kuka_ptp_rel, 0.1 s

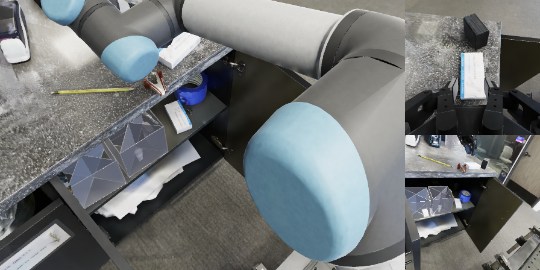R joints -180 -45 68 -120 -129 79, 785 -22 94, 10 -64 -77, -99 -15 0, 40. Camera 263 325 714, 37 -34 -86, -67 -74 0

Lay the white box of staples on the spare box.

GRIP(40.0)
